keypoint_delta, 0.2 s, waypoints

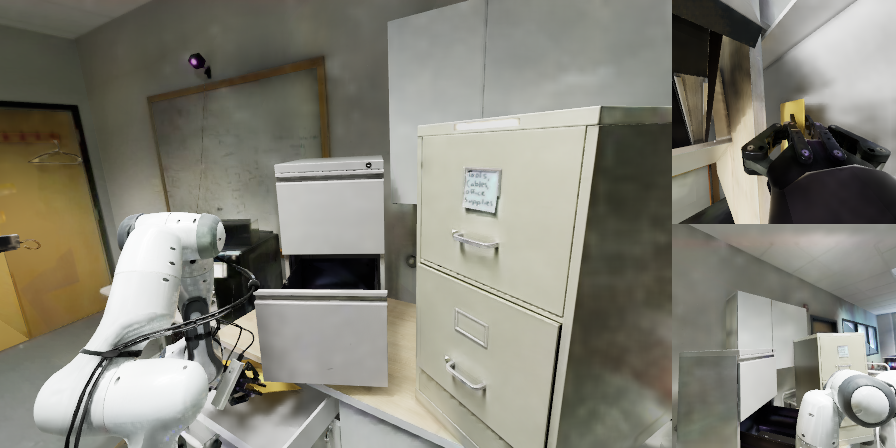R -298 787 941, 67 64 38, -44 75 -49, 20. Camera 738, -1 24 97, 100 5 0

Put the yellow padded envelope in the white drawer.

R505537511505486508504496503
